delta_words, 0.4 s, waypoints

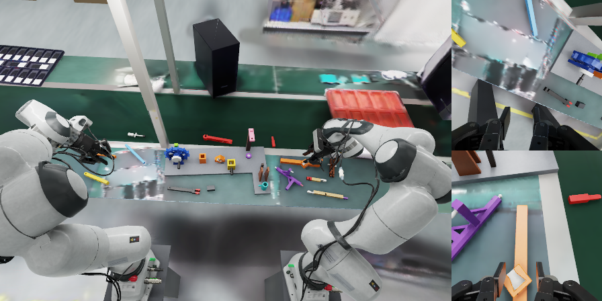R 450 1121 659, -50 87 6, 11 -1 99, 42. L -474 923 520, 42 91 -1, 81 -36 47, 32. Camera 1185, 2 85 53, 100 -2 0

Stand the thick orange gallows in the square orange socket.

R left 24 down 41 away 1 tipleft 2 close 1 L right 0 tipaway 0 open 1
